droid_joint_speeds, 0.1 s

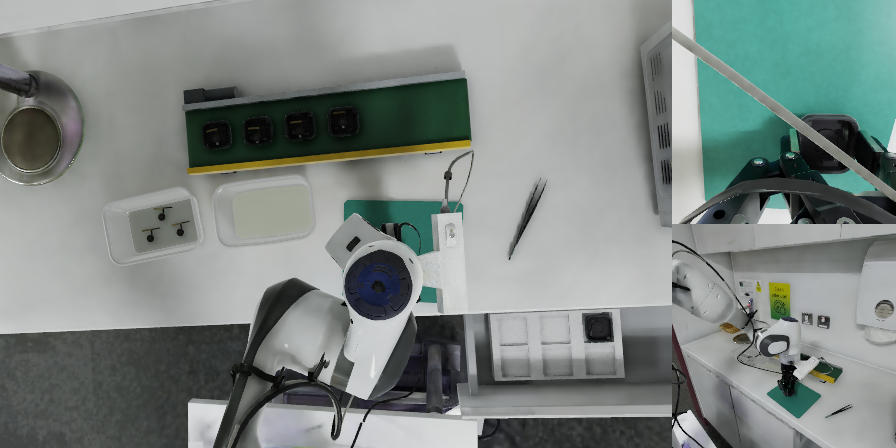R joints 7 1 -25 -134 2 134 -113, 473 -158 35, -2 0 -100, -100 -6 2, 47. Camera 549 -210 917, -1 17 -99, 0 -99 -17

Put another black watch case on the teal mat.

[-0.01, 0.01, 0.00, -0.01, 0.03, 0.02, -0.01, 0.93]
